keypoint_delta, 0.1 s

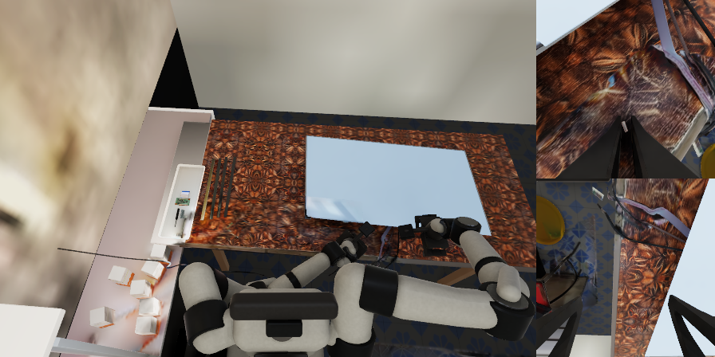R 514 1043 378, 0 100 0, -1 0 100, 89. L 343 1192 432, 57 70 43, 61 -1 -80, 10. Camera 1205, 0 86 52, 100 1 0

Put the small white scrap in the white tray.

R500500500500500504501500495 L500501500493502507504502493
